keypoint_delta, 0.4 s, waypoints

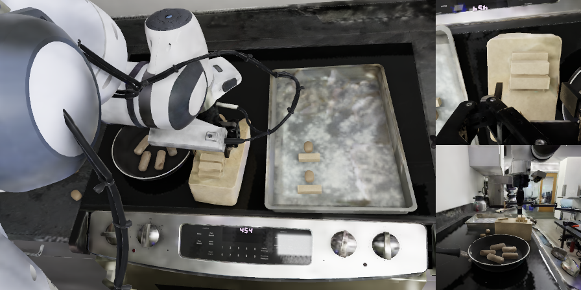R -145 742 531, -1 100 0, -97 -1 23, 71. Camera 872, -14 80 59, 99 17 0

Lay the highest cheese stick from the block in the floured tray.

R498522503507499498499501504
